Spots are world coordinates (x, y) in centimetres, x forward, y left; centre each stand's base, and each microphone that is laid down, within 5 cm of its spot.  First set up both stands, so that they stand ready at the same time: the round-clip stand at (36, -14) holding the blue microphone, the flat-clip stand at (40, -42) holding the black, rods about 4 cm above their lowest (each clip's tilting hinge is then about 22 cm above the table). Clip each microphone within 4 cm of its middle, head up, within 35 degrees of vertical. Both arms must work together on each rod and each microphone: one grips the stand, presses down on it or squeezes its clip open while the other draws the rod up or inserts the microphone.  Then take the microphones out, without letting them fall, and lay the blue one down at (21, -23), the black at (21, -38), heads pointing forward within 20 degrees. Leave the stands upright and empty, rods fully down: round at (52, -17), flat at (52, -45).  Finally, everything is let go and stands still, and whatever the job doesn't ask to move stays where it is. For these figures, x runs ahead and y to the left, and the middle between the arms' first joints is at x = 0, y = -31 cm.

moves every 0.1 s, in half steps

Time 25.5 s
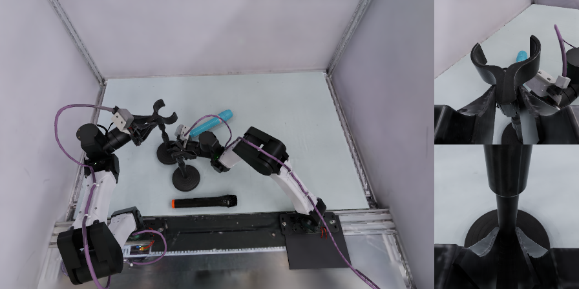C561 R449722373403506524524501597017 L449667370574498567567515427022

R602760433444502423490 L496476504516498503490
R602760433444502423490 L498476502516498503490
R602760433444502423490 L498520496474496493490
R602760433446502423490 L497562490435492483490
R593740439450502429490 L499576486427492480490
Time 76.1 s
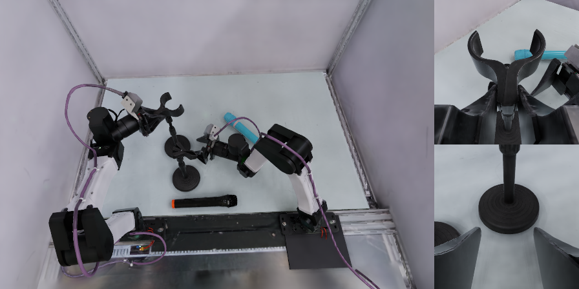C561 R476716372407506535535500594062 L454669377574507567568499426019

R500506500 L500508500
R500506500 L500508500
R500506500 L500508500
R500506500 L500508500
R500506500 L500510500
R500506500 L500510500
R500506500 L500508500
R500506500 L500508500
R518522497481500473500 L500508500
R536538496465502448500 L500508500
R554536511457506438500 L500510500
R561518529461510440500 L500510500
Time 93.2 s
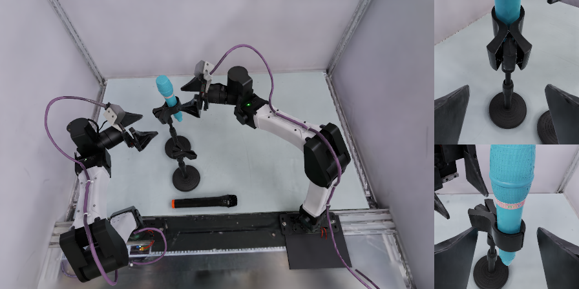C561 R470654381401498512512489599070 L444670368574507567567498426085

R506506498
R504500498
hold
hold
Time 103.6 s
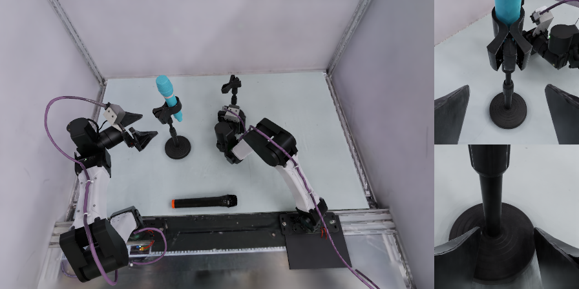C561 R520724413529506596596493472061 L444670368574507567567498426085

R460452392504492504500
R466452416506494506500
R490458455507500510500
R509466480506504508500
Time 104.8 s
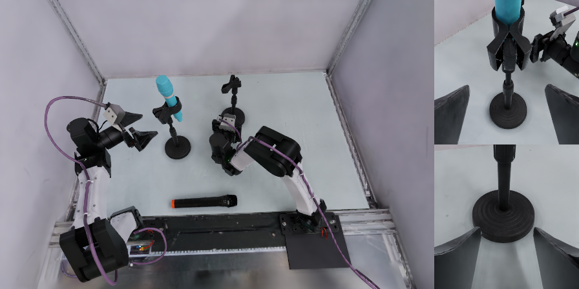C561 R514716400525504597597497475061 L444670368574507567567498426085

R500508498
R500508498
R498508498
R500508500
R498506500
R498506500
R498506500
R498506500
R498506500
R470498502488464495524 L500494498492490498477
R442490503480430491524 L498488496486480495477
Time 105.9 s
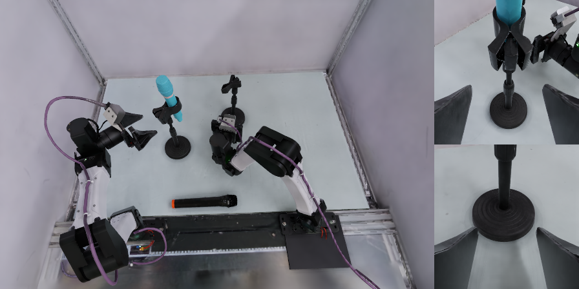C561 R514717400524504597597497476068 L444670368574507567567498426079

R460468496474412491517 L511458481490474495483
R482440493476408499500 L526428467498474498500
R511430485480414503500 L540414454504474496500
R517440473482414503500 L545414452508474494500
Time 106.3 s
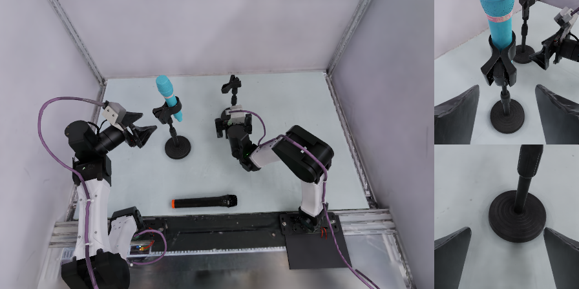C561 R515709399483517597598496518085 L448657362566504575575503434062

R512458457484412501500 L555430451509478490500
R509468446486410499500 L564438455509482486500
R507464440490412501500 L581460476503488484500
R505456438494412504500 L590472499501492484500
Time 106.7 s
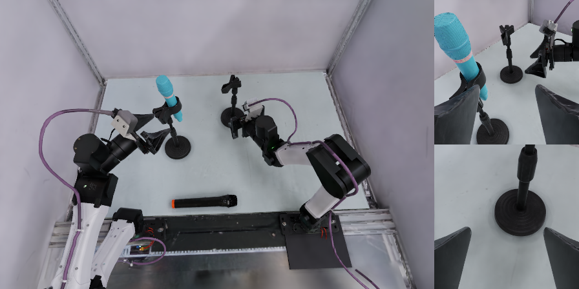C561 R522702395451522585587502550085 L463645352568494573573507432062

R505446434498412506500 L602508535491488487500
R508442432502412506500 L609524562486484491500
R514438431504412506500 L612534580488476493500
R516432433506412508500 L608532586494470494500
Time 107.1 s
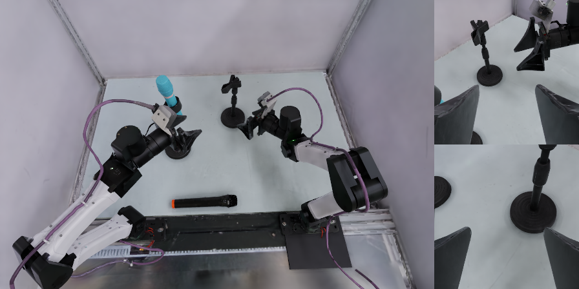C561 R527695389426520564566507575085 L485655358571504571571500429062

R521418445511414511500 L600522587503462490500
R526400455517414515500 L596510585509458486500
R541398484519428515500 L592506587513454483500
R554412507517442513500 L592516587513452481500
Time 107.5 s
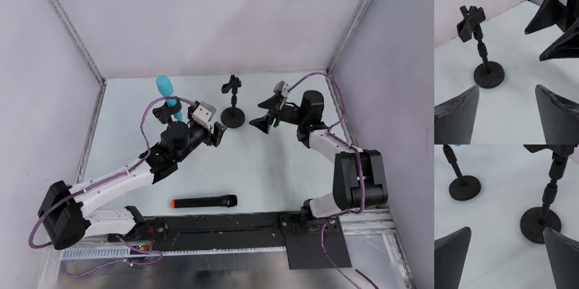C561 R533683388410512542543506590085 L502666368561511578579502438062

R547444518512460509500 L579538590513448479500
R539468518506472504500 L569552590513444477500
R518482503504478502500 L552568585513442477500
R506486498504484502500 L538576582513440475500
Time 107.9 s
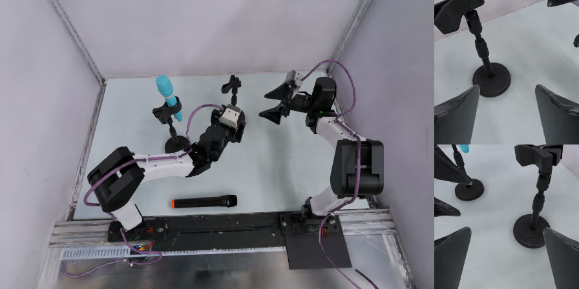C561 R540676393405507531531503595085 L516684382542511590590505457062

R502490496502488502500 L518586575513442475500
R502492498502492502500 L504598570513442475500
R504494500502492500500 L489614558511448481500
R504494502502494500500 L481624549507456486500
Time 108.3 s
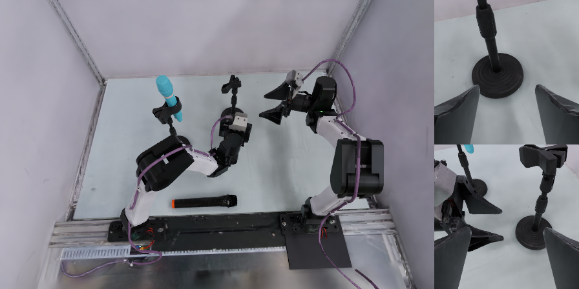C561 R540676392404506528528503596085 L519709395516508598599505484062

R504494502 L480596533505466490500
R504494500 L487564521505476490500
L489514515507484488500
L493488510509490486500
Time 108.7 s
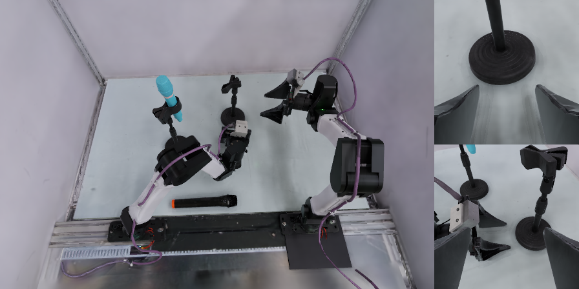C561 R541675392404506526526502597085 L518723397507508599600506493062

L492482506507492488500
L492486506505492490500
L492492504502494492500
L492492504502494494500
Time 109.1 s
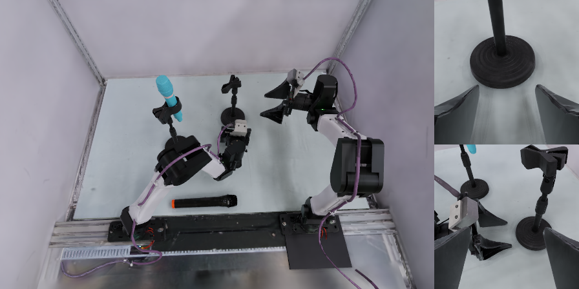C561 R541675392404506526526503597085 L518721398506507600600504494062

L492494502502496494500
L494496502
hold
hold
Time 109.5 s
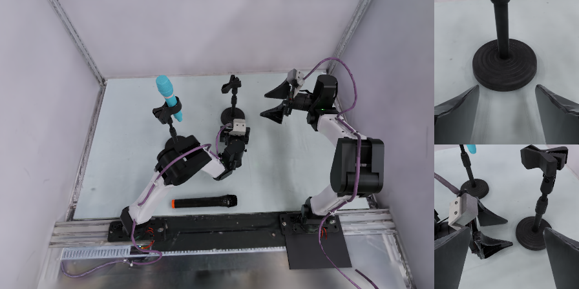C561 R541675392404506526526503597085 L517720398504505600600501496062

hold
L500504498
L500504498
L500504498
L500504498
L500504498
L500504498
L500504498
L503512514496504506500
R500500502 L509520528494508508500
L507524558493508510500
L506524582494506508500
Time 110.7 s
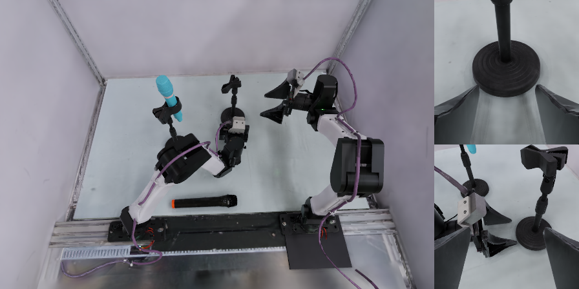C561 R541675392404506526526503597085 L517722403504506600600501496062

L505514594498504504500
L505504594500502502500
L510498573500502502500
L513496553500502502500
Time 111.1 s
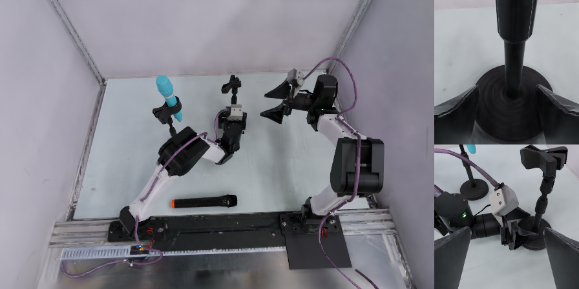C561 R541675392404506526526503596085 L515722418501505600600499499062

L515498527
L513502511498504504500
L510506505498504506500
L510506505498504504500
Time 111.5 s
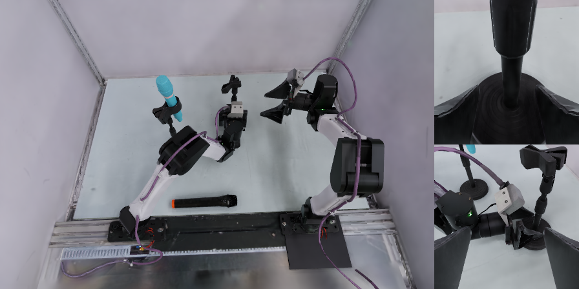C561 R541675392404506526526502596085 L516721419501505600600499499062

L510504505500504504460
L510504505500504504460
L508502504500504504460
L504500502500502504476
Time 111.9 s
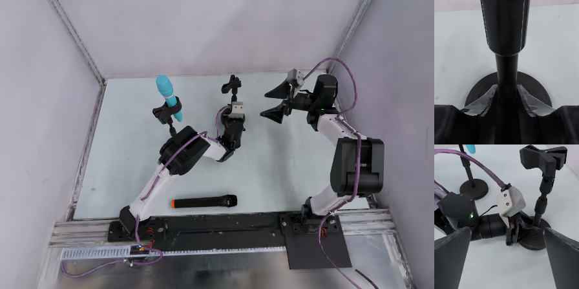C561 R541675392404506526526502596085 L517722420503506600600500497018

L502502500498502504481
L500506500496500506484
L502488500498502506484
L506470500498504504484
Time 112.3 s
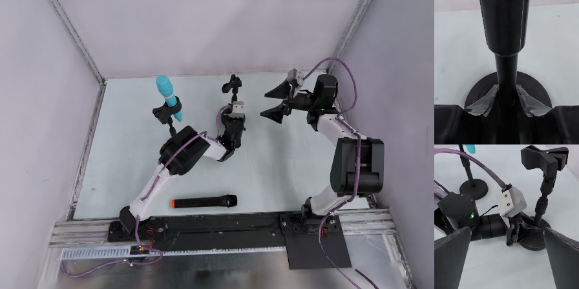C561 R541675392404506526526502596085 L517722420503506600600500497017

L524416499508516494490
L542362498519526485490
L561338483523546483490
L572314468531560476490
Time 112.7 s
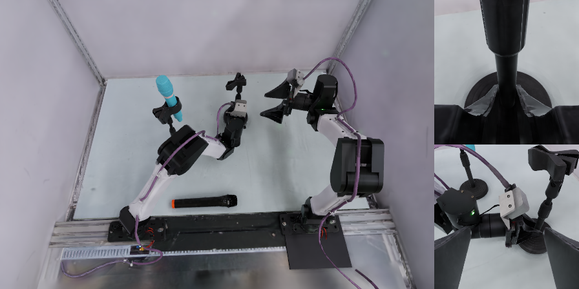C561 R541675392404506526526502596085 L521721420512509599599503488017

L569322446531572476490
L566338433531578476490
L556358423531580478490
L552372419529582479490
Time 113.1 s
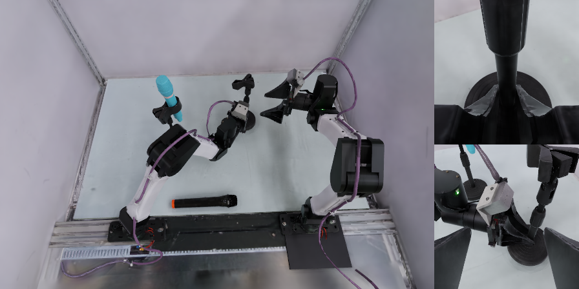C561 R541675392404506526526502596085 L529715411545509589589501455017

L544370420531578478490
L540360424533574476490
L529350443538558470490
L520344459540544468490
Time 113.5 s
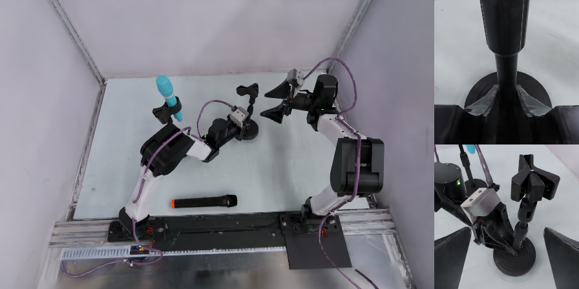C561 R541675392404506526526502596085 L533717400574513567567498426017

L511380475536528472490
L505420482527516477490
L503450488521508481490
L500478492517504485490
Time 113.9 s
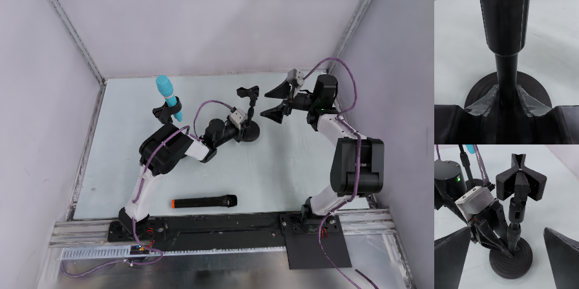C561 R541675392404506526526502596085 L534717398579510560561498420017

L498492494515502489490
L496502494511502491490
L496496496511500491490
L496508496506500492490
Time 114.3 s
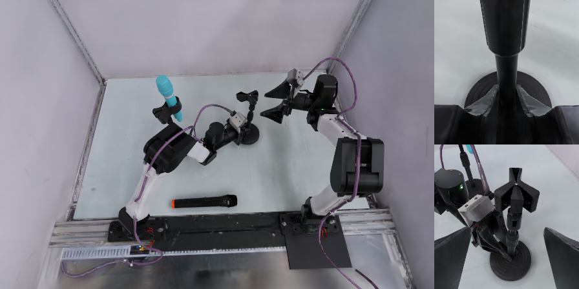C561 R541675392404506526526502596085 L534722397580509560560499420017

L494508496506500494490
L494508496
L494506494
L494506494
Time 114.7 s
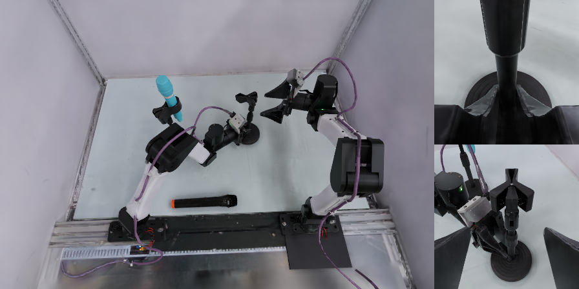C561 R541675392404506526526502596085 L534722397580507559560499420017

L492506494
L494506494
L494506494
L494506494
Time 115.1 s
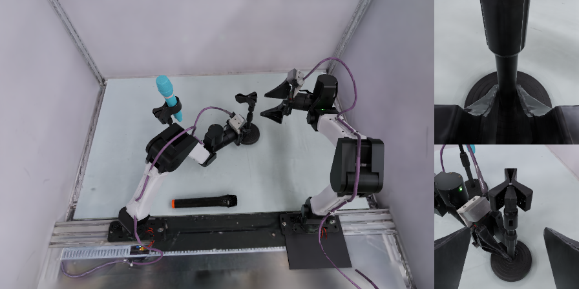C561 R541675392404506526526502596085 L534722397580506559560500420017

L494506496
L496506498
L496506498
L498506500
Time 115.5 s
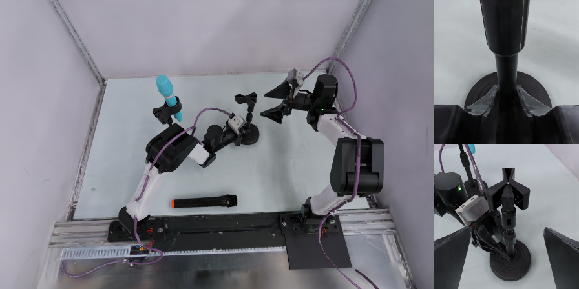C561 R541675392404506526526502596085 L533722397580505560560500420017

L498506500
L498506500
L498506500
L498506500
L498506500
L498506500
L498506500
L498506500
R484500503 L498506500
R470498508 L498506500
R447498515 L500504500
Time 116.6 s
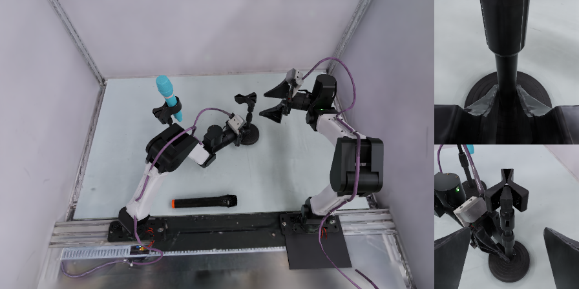C561 R539675393404506526526502596085 L533722397580505560560500420017

R427498520 L500506500
R435496521 L498504500
R451494519 L498504500
R477494515500506502500 L500504500
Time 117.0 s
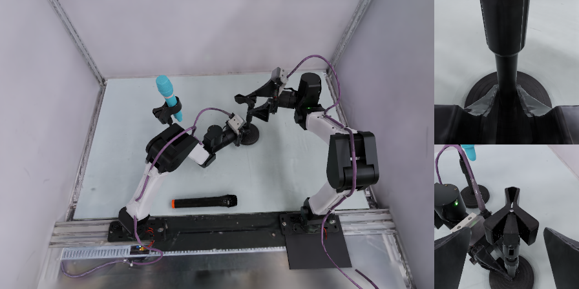C561 R529676394403507524524502597085 L533722397580505560560500420017

R489492511500506502500 L500504500
R498494508 L500504500
R498496504 L500504500
R496498502 L500504500
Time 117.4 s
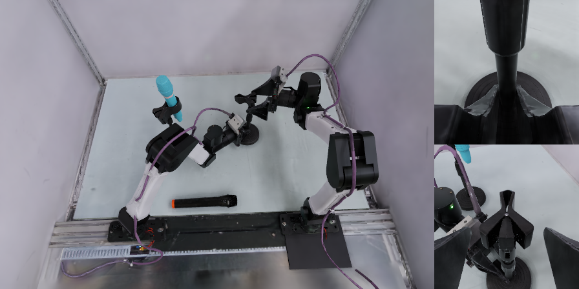C561 R529675396404506526527501596085 L533722397580505560560500420017

R496498500 L500504498
R496500500498500500460
R496500500498500500460 L500504500
R500500498500500500460
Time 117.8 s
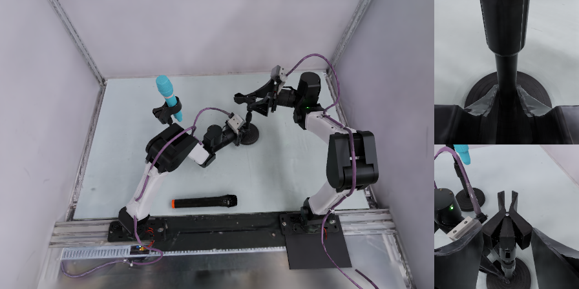C561 R529675396404506527527501596052 L533722397580505560560499420017

R502502498498500500460 L502504498
R506502496498500500460 L502504496
R508506492496500500460 L504506494
R513508491496498500474 L506506492
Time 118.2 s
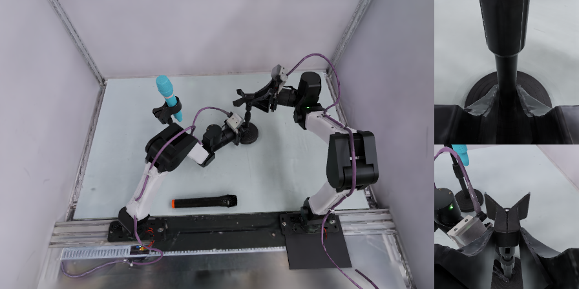C561 R529674397404505527527500596026 L532722398579505561561498421017

R515508489496498500475 L506506492
R513508489496498500475 L504506492
R511508489 L504504494
R509468488514496501490 L481588473477502523490
R507428490534494502490 L461672450454502544490
R507430490534494502490 L442722429439502557490
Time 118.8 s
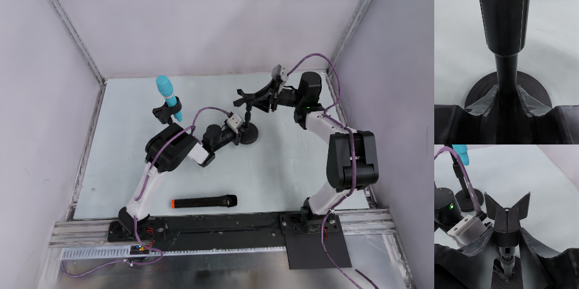C561 R529674396404505527527501596026 L532722398579505561561498421017

R507432490532494502490 L421772406424502568490
R507432490532494502490 L423766408424502566490
R505432490532494502490 L425762408426500566490
R505432490532494502490 L425760408426500566490
R505430490532494502490 L425762408426500566490
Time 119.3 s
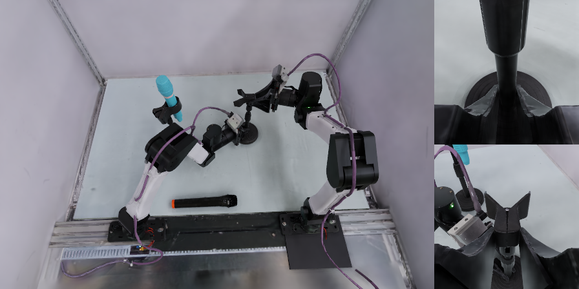C561 R530674396404506527527501596026 L532722398579506561561499421017

R505432490532494502490 L425760408427500564490
R502432492532496504490 L425760408427500564490
R500434492530496504490 L425760408425500564490
R500436492530496504490 L425760410425500564490
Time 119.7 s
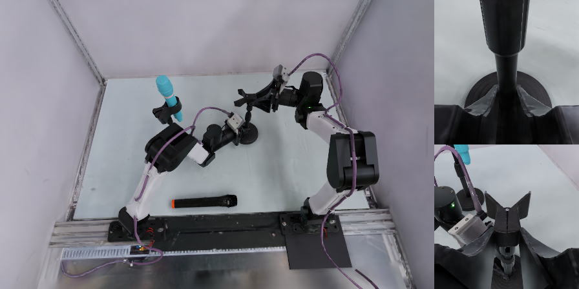C561 R530674396404505527527500596026 L532722398579506561561500420017

R500440494530496502490 L425760410425500564490
R498448496526496501490 L425760410425500562490
R498460500524496501490 L423760410423498562490
R496472504520496501490 L423762410423498562490
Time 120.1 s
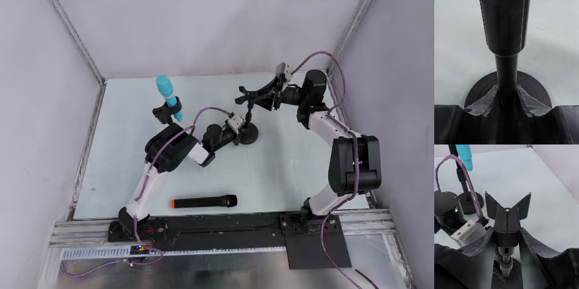C561 R530669395404503527526496596026 L532722398580506560560502420017

R496478504518498501490 L423762410421498562490
R498482506518498501490 L423762410421498562490
R498482506516500501490 L423762410421498562490
R498484506516500501490 L423762410421498562490
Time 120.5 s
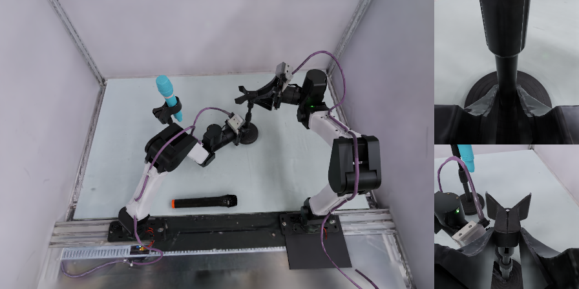C561 R530668394403503525525495597026 L532722398580506560560502420017

R498484508516500501490 L423762410421498562490
R500486508514502501490 L423762410421498562490
R500486508514502501490 L423762410421498562490
R499486510514502501490 L423762410421498562490
R499488510514502501490 L423762410421498562490
R501486510514502501490 L423762410421498562490
R501488510514502501490 L423762410421498562490
R501488510514502501490 L423762410421496562490
R500488508514502501490 L423762410421496562490
R500488508514502501490 L423762410421498562490
R500488508514502501490 L423762410421498560490
R501488510514502501490 L423762410421498560490
R502486508514502501490 L423762410421496562490
R502486508514502501490 L425762410421498562490
R502526506486504497490 L423762410421498562490
R504566504456508494490 L423762410421498562490
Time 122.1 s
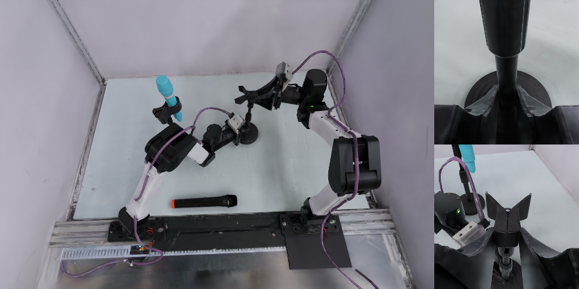C561 R530668394403503525524495597026 L532722398580506560560502420017

R504580500450508493490 L432744420427498556490
R506594496444508495490 L440724429433498551490
R504588494448508497490 L453690443444498543490
R504584494452506497490 L464656456452498534490
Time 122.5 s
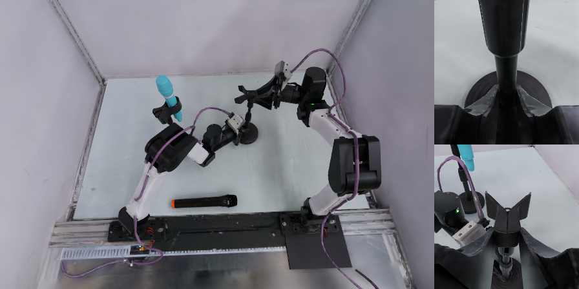C561 R530668395403505525525496597026 L532722398580506560560502420017

R504568496460506498490 L476614469465498524490
R504552498466506498490 L487574481475498515490
R504542500472504501490 L493542490484500505490
R504532500476504501490 L500506496494500498490
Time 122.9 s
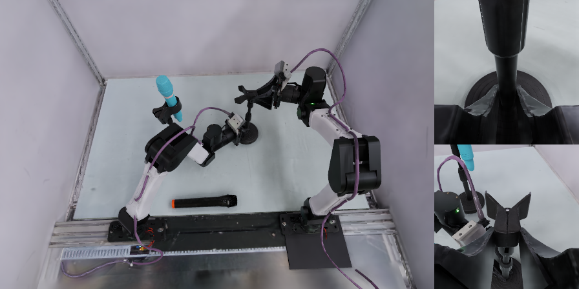C561 R530668395403505525525496597026 L532722398580506560560502420017

R504534500476504501490 L500502498494500496514
R504534500476504501490 L502500498496500496509
R504534500476504501490 L502502498496500496508
R504544498472504501490 L502494500498500494500
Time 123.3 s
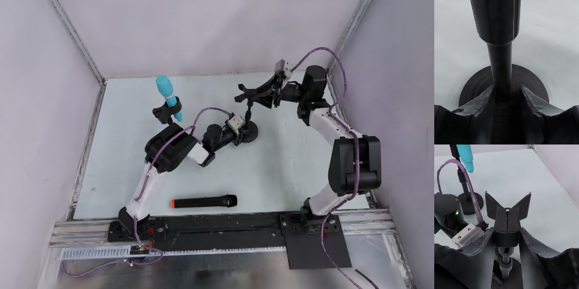C561 R530667395403504525525494597026 L532723398580507560560502420026

R504544498472504501490 L502498498496500494500
R504544498472504501490 L502498498494500494500
R504544498474504501490 L502498498494500494500
R502542498474504501490 L502498498494500494500
R502542496476502501490 L502496500496498494500
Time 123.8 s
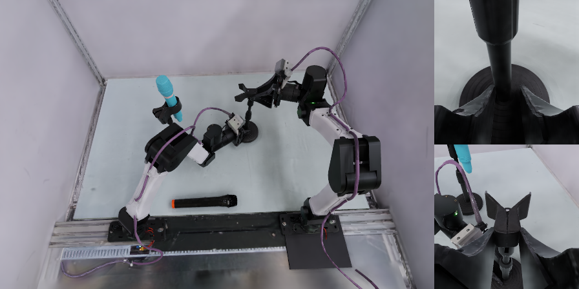C561 R530667396404505527526496596026 L532723397580507559560502420025

R502540494478502499490 L500496500496498494500
R500540492480500499490 L500496502496498494500
R500538492482500499490 L502494500
R498532494484498499490 L502488502
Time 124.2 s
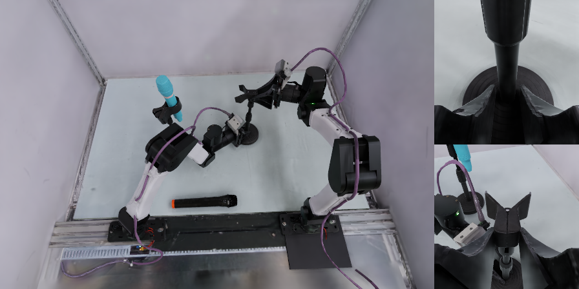C561 R530668396404505527527499596026 L532725397580509559560499420025

R498528494486498499490 L502484504504498496500
R498526494486500499490 L502484504504498496500
R498526494486500499490 L502486504504500496500
R498526494488498499490 L502486504506500496500
R500526494488500499490 L502486504506500496500
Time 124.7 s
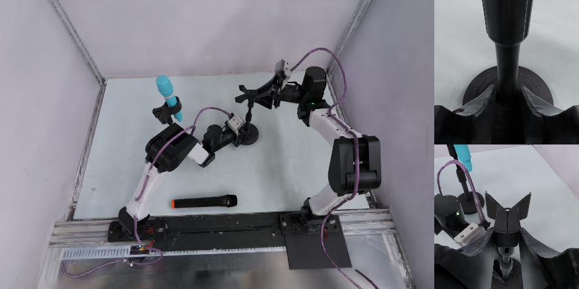C561 R530668396404505527527499596026 L532725397580509559560498420025

R500524496488500499490 L502486504506500496500
R500524496488500499490 L502486504
R500524498488500499490 L502486502
R500524498488500499490 L502486502
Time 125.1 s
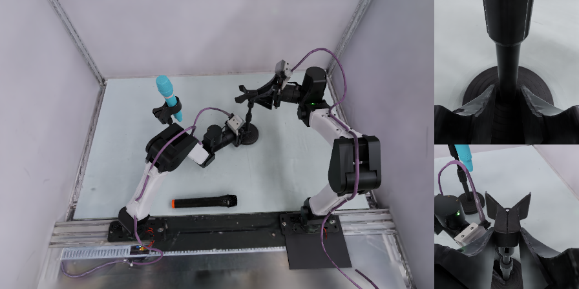C561 R530668395404505526526499596026 L532724397580508559560498420025

R500522498488500499490 L502486502
R500522498488500499490 L500488502
R500522498488500499490 L500490502
R500520498490500499490 L500492502
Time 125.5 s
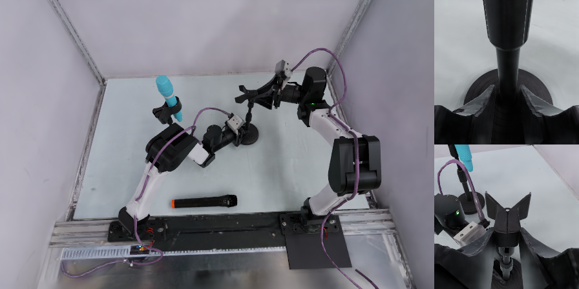C561 R530668395404505526526499596026 L533723397580506559560499420025

R500520498490500499490 L500494502
R500520498490500499490
R500520498490500499490
R500520498490500499490
R500520498490500499490
R500520498490500499490
R500520498490500499490
R500520498490500499490
R500522498486500499490
R500524498484502499490
R500532496480502499490
R500538496478502497490
R500538496478502497490
R500538496478502497490
R500538496478502497490
R500538496478502497490
R500538496478502497490
R500538496478502497490
R500538496478502497490
R500538496478502497490
R500538496478502497490
R500538496478502497490
R500538496478502497490
R500538496478502497490
R500538496478502497490
R500538496478502497490
R500538496478502497490
R502538496478502497490
R500538496478502497490
R500538496478502497490
R500538496478502497490
R500538496478502497490
R500538496478502497490
R500538496478502497490
R500538496478502497490
R500538496478502497490
R500538496478502497490
R500538496478502497490
R500538496478502497490
R500536496478502497490
R500538496478502497490
R502538496478502497490
R500538496478502497490
R500538496478502497490
R500538496478502497490
R502548496472502497490
R502558494468502496490
R500556494468502496490
R500556494468502496490
R500556494468502496490
R500556494470502496490
R500554494470502496490
R500554494470502496490
R500554494470502496490
R500554494470502496490
R502554494470502496490
R500554494470502496490
R500554494470502496490
R500554494470502496490
R500554494470502496490
R500554494470502496490
R500554494470502496490
R502554494470502496490
R500544496476502497490
R500532496480502497490
R500532496480502497490
R500534496480502497490
R500534496480502497490
R500534496480502497490
R500534496480502497490
R500534496480502497490
R500534496480502497490
R500534496480502497490
R500534496480502497490
R500534496480502497490
R500534496480502497490
R500534496480502497490
R500534496480502497490
R500534496480502497490
R500534496480502497490
R500534496480502497490
R500534496480502497490
R500534496480502497490
R500534496480502497490
R500534496480502497490
R502534498480502497490
R500534496480502497490
R500534496480502497490
R500534496480502497490
R500534496480502497490
R500534496480502497490
R500534496480502497490
R500534496480502497490
R500534496480502497490
R500534496480502497490
R502534496480502497490
R502534496480502497490
R500534496480502497490
R500534496480502497490
R500534496480502497490
R500534496480502497490
R500534496480502497490
R500534496480502497490
R500534496480502497490
R500534496480502497490
R500534496480502497490
R500534496480502497490
R500534496480502497490
R502548494474502497490
R502562494466502496490
R502572492462504496490
R503582490456504496490
R503582488456504496490
